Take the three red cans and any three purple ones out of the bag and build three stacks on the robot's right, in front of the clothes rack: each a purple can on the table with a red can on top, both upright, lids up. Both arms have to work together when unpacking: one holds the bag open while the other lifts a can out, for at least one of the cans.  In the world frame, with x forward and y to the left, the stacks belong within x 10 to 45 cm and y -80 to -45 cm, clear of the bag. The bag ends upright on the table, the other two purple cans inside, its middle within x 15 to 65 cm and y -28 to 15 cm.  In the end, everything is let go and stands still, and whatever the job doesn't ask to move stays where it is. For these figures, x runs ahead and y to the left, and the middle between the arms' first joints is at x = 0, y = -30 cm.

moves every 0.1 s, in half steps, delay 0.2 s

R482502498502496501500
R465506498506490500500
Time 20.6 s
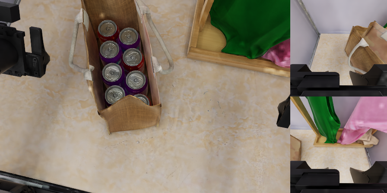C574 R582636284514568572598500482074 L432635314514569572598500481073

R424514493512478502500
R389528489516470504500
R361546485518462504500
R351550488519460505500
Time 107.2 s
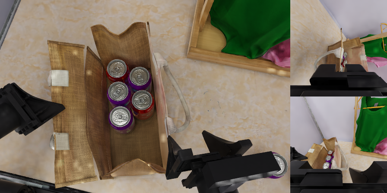C574 R518622267477531592597519518069 L451640284552553566564424511002

R357530535469394446500 L505502493
R355550534467390445500 L504502495
R370552525467396450500 L504502495
R388546516470404455500 L504502495
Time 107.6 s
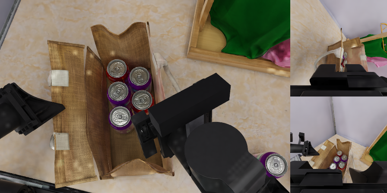C574 R499611279450549572583504555069 L451640284552553566564424511002

R425574500470424455500 L502502494
R455610488468440452500 L502502494
R492656469465462445500 L502502494
R505674468465476445500 L502502494
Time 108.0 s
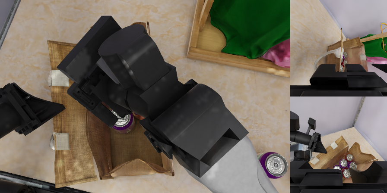C574 R480616288439566544557499582069 L451640284553553566564424511002

R514660467475484457500 L502502494
R520640480485490471500 L502502494
R517602495497494484500 L502502494
R501544515512496502500 L502502494
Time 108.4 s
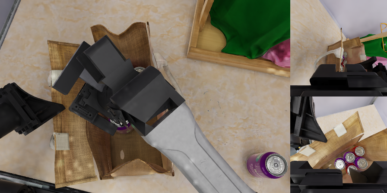C574 R480644283457588517544504590069 L451640284553553566564424510002

R483488530523496513500 L502502494
R480464531524498515500 L502502494
R481456527522498515500 L502502494
R488460521519498513500 L501502496
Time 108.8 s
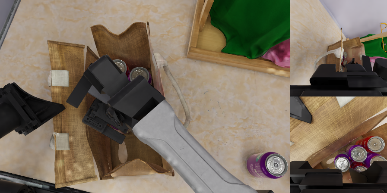C574 R483660280465593510544507590069 L451640284553553566564424510002

R491462520517498511500 L501502496
R489462517517498511500 L501502496
R493468514516498510500 L501502496
R497480509511498506500 L501502496
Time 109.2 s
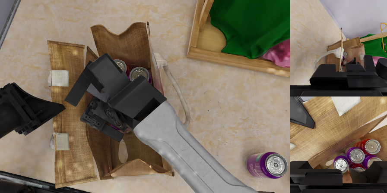C574 R482658282462592514543505590069 L451640284553553566564424510002

L501502496
R500514500 L501502496
R503518497495500496500 L501502496
R503516497495500496500
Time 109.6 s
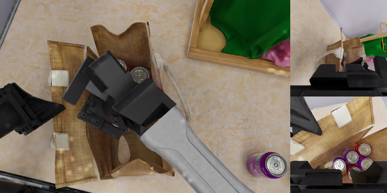C574 R481652284458588520542500591069 L451640284553553566564424510002

R501512496
R501512496
R501512498
R501512498
R501512496
R501512498
R501514498
R498520499
R498518499
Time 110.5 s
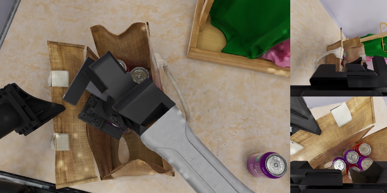C574 R481653284458589519542500591069 L451640284554553566564424510002

R498512499
R498508499
R498506499
R498506499
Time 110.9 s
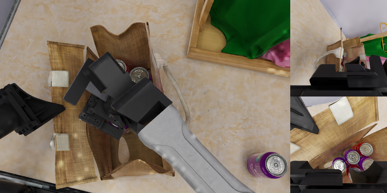C574 R481655284459589518542501591069 L451640284554553566564424510002

R498508499
R498506499
R497502501
R495498502
R494498504
R495498502
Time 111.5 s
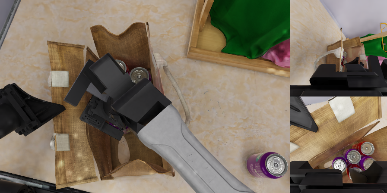C574 R481656283460590517542501591069 L451640284554553566564424510002

R496498501
hold
hold
hold
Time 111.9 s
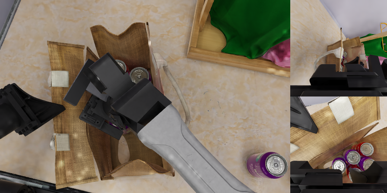C574 R481656284459589518542501591069 L451640284554553566564424510002

hold
R499510502
R497522501
R497534501
R497538503
R496530505
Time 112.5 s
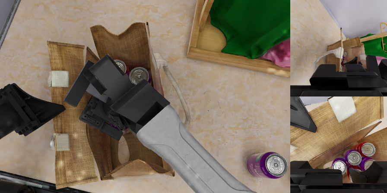C574 R481658283459590518542501591069 L451640284554553566564424510002

R493520508504502506500
R493504508504502506500
R493492508504502506500
R496486505504502506500
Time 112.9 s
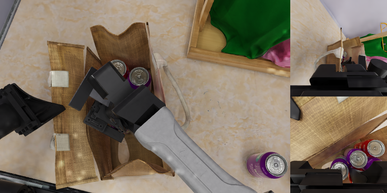C574 R481665283461591517542501591069 L451640284554553566564424510002

R497486503
R499486502
R500484500
R500484500
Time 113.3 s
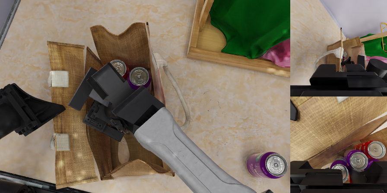C574 R480666284460590518542500591069 L451640284554553566564424510002

R500484500
R502484501
R500484500
R500484500
R502486501
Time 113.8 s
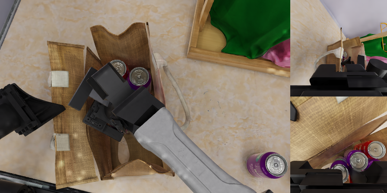C574 R480666284460590518542501591069 L451640284554553566564424510002

R502488501
R500494500
hold
hold
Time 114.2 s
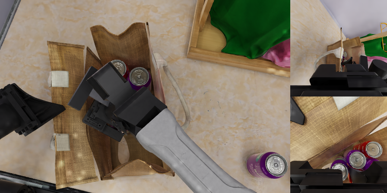C574 R480664284459589519543500590069 L451640284554553565564424510002

hold
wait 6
R500502500498498499460
R500502500498500499460
R500502500498500499460
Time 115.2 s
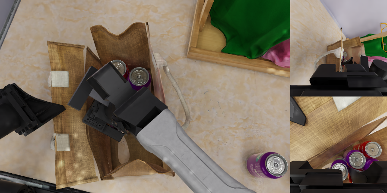C574 R480664284459589519543500590066 L451640284554553565564424510002

R500502500498498499460
R500502500500498500460
R499484497
R498464495
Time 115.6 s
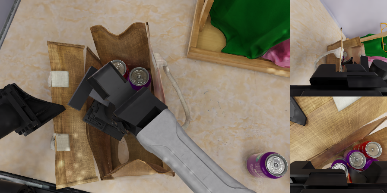C574 R480664283459589519543500590063 L451640284554553565564424510002

R497420490
R490380492
R490350492507500509490
R495342483509502512490
R519348477510510519490
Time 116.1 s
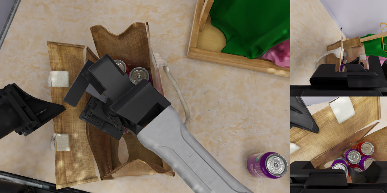C574 R480652283459589519543500590063 L451640284554553565564424510002

R535354479513516524490
R551354476514522531490
R560322475522524540490
R569288485533530550490
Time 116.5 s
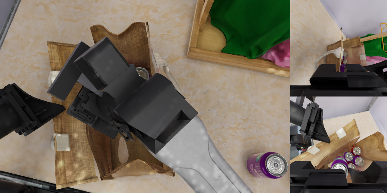C574 R480632281452584525545499589063 L451640284554553565564424510002

R574276489538532552490
R590304492536538547490
R601342497529542536490
R631396503519552524490
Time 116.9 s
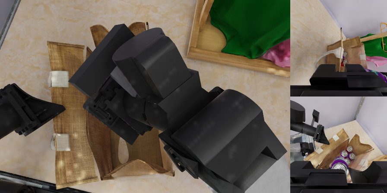C574 R491608279444573540558500582063 L451640284554553565564424510002

R649432512512558513490
R661464514507562505490
R662480512504564499490
R644506497501556498490
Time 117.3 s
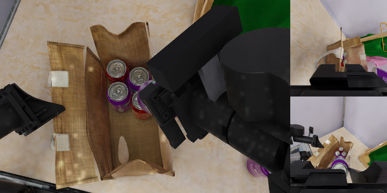C574 R511594278449565557576502565063 L451640284554553565564424510002

R627526485498548495490
R600554471496536494490
R578568467496526494490
R555588460493518495490
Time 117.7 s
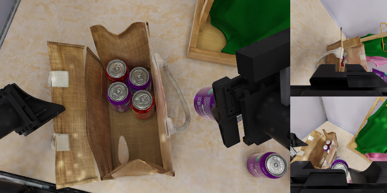C574 R532599277468571563590501544063 L451640284554553565564424510002

R541598464495512496490
R533606467496510494490
R531610469496508494490
R529606474498508495490
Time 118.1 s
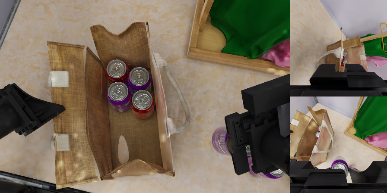C574 R543618265479583552594502535063 L451640284554553565564424510002

R528604481499508496490
R523592496506506496490
R516582510511506498490
R507574526517504500490
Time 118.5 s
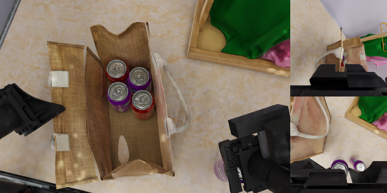C574 R548643252485592537595503532063 L451640284554553565564424510002

R504572536522502499490
R503554539523502500490
R503536539523502500490
R503508539525502501490
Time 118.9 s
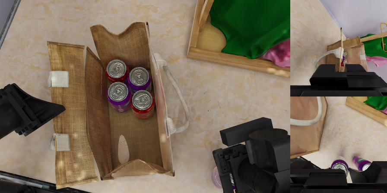C574 R550658249486593533595503531063 L451640284554553565564424510002

R501494537525502503490
R504490531521502501490
R506492525517502500490
R505496521513502498490
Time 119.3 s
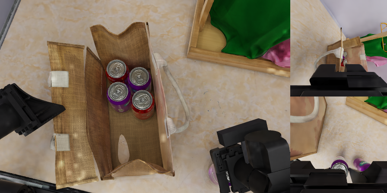C574 R549662251485592537595503531063 L451640284554553565564424510002

R506496519513502498490
R506496517511502498490
R505494515509502499490
R503496510
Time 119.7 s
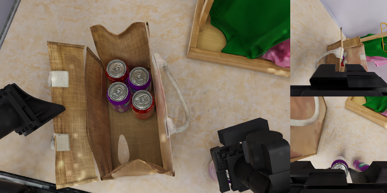C574 R549661253485590540595502531063 L451640284553553565564424510002

R501498504
hold
hold
hold
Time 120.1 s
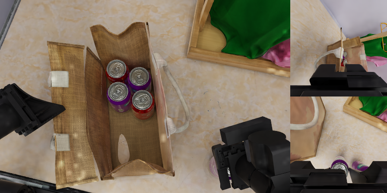C574 R550661255486589543595500530063 L451640284553553565564424510002

hold
R499512496
R499522496
R499526496
R498520499
R498508506
